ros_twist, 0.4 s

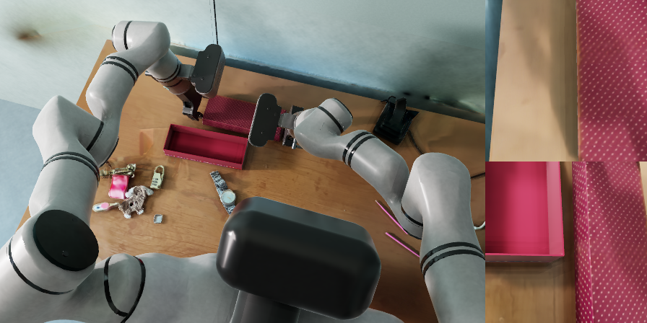R 459 42 21, 38 20 -90, 92 2 39, 23. L 459 246 22, 19 -21 -96, -98 -2 -19, 45. Camera -26 13 1010, 35 10 -93, 27 -96 0

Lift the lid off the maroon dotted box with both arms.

right_twist: {linear: {x: -0.024, y: -0.089, z: 0.109}, angular: {x: 0.04, y: 0.00, z: 0.02}}
right_gripper: {position: 0.022}
left_twist: {linear: {x: -0.011, y: 0.013, z: 0.107}, angular: {x: 0.00, y: 0.00, z: 0.00}}
left_gripper: {position: 0.045}
